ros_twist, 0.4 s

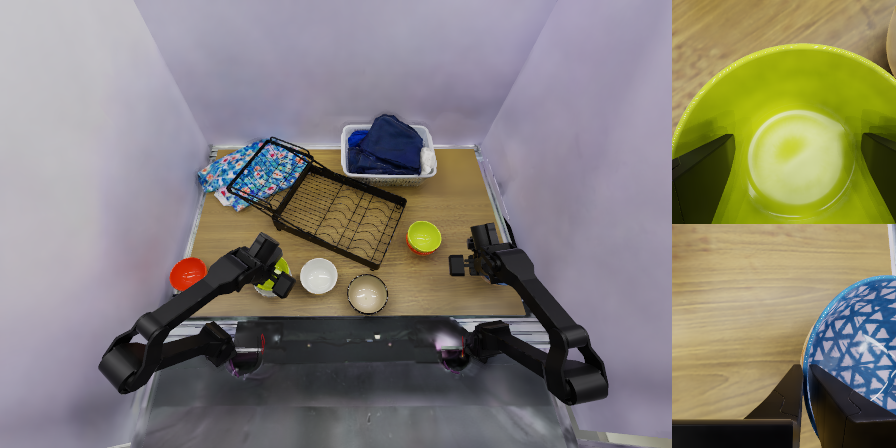R 222 -397 100, 34 -28 -90, -10 -96 26, 2. L 212 234 91, 36 -16 -92, -55 -83 -7, 71. Camera -122 50 957, 50 -1 -87, -1 -100 1

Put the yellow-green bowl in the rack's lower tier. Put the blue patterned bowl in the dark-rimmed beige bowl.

right_twist: {linear: {x: -0.004, y: 0.030, z: 0.040}, angular: {x: 0.00, y: 0.01, z: 0.14}}
right_gripper: {position: 0.000}
left_twist: {linear: {x: 0.004, y: -0.005, z: 0.043}, angular: {x: 0.00, y: -0.01, z: 0.00}}
left_gripper: {position: 0.086}
